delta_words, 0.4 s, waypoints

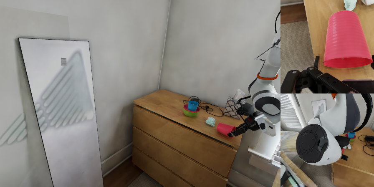R 581 489 703, -35 83 44, 78 0 63, 89. Camera 516, 2 36 93, 100 -7 0

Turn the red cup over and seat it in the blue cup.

R up 4 near 1 cw 1
